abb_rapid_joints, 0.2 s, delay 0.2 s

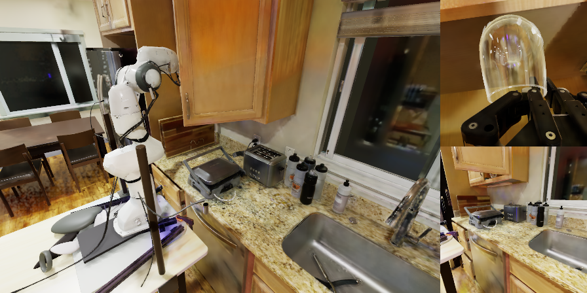R joints -84 -5 98 -97 -5 140 26, 703 184 858, 67 4 -74, 8 99 13, 9. Camera -226 -831 1089, 58 69 -44, 76 -65 0
MoveAbsJ [-84.4,-5.0,98.1,-96.8,-4.7,139.9,25.6], vmax, fine, tool0;
g_MoveTo 9.0;

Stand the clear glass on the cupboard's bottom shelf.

MoveAbsJ [-95.5,-11.6,105.5,-93.2,4.0,138.9,21.0], vmax, fine, tool0;
g_MoveTo 0.0;
